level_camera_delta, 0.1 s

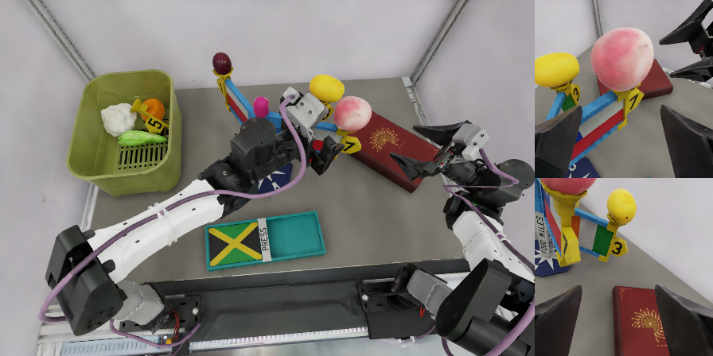R 322 550 371, -73 -6 68, 67 -28 69, 83. L 118 487 354, 81 3 59, 59 0 -81, 88. Camera 816, -1 89 45, 100 1 0

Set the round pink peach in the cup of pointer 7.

R500500500500500500501 L464485494499493499501
